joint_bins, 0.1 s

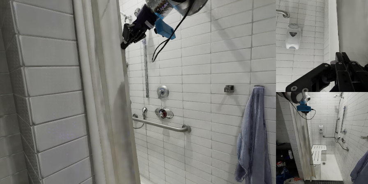R joints 30 -14 -10 -122 26 161 -35, 621 221 1013, 70 44 -56, -53 85 0, 5. Camera 80 436 895, 89 -43 -12, -44 -89 -7

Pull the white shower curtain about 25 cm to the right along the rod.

130 128 122 129 133 125 120 0
